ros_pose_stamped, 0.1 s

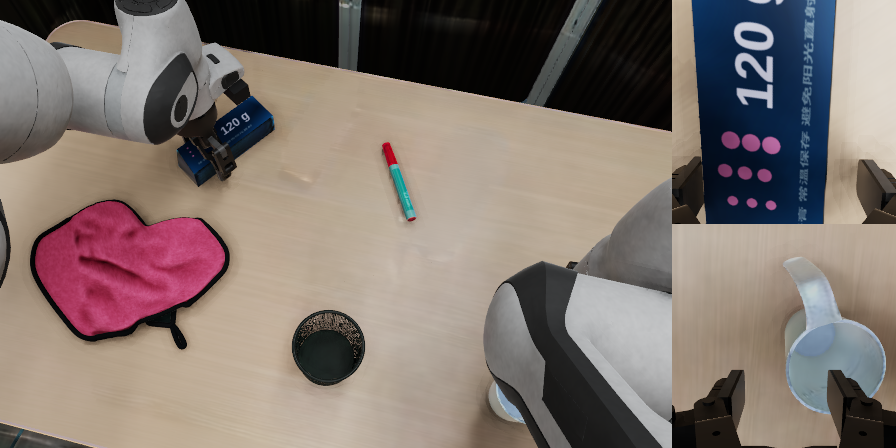R 367 -285 167, -4 0 -100, -100 0 4, 47. L 632 224 19, -3 -1 -100, -61 -79 3, 81. Camera 178 -59 822, 42 7 -91, 15 -99 0
right_pose: {position: {x: 0.3666, y: -0.2850, z: 0.1671}, orientation: {x: 0.707, y: -0.707, z: -0.017, w: 0.015}}
right_gripper: {position: 0.0467}
left_pose: {position: {x: 0.6317, y: 0.2244, z: 0.0189}, orientation: {x: 0.946, y: -0.324, z: -0.011, w: 0.010}}
left_gripper: {position: 0.0809}

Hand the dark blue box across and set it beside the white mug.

right_pose: {position: {x: 0.3666, y: -0.2850, z: 0.1670}, orientation: {x: 0.707, y: -0.707, z: -0.017, w: 0.015}}
right_gripper: {position: 0.0466}
left_pose: {position: {x: 0.6375, y: 0.2258, z: 0.0168}, orientation: {x: 0.946, y: -0.325, z: -0.002, w: 0.003}}
left_gripper: {position: 0.0400}
